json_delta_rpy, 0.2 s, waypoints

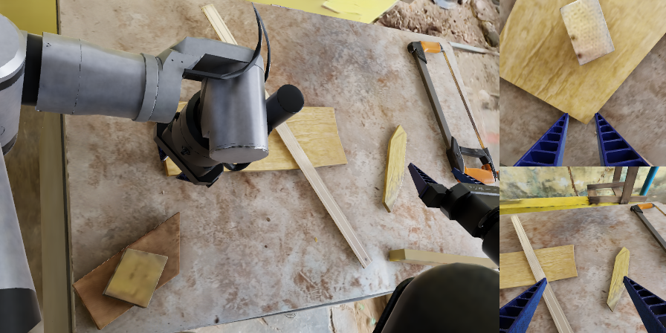R 441 -318 204, 80 21 -56, 26 -97 1, 103. L 368 80 15, 11 -7 -99, -51 -86 0, 36. Camera 70 238 706, 42 -36 -83, 16 -88 46

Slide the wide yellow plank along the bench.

{"left": {"position": {"x": 36.0, "y": -9.2, "z": 0.9}, "rotation": {"roll": -0.8, "pitch": -1.2, "yaw": -1.0}, "grip": 0.34}}
